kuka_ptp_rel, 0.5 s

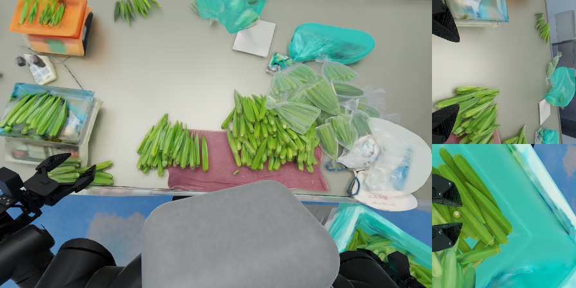R joints 54 -25 -41 -68 -1 -14 53, -44 -592 -88, 36 13 -93, 34 -94 0, 24. L joints 32 7 60 -140 2 44 -76, 274 445 211, 77 -31 -55, -37 -93 0, 92. Camera 153 11 862, 27 1 -96, 3 -100 0

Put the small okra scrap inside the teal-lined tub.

R: PTP_REL {A1 10.78, A2 2.11, A3 -6.32, A4 -17.25, A5 -2.48, A6 5.05, A7 3.79}
R: GRIP(24.1)
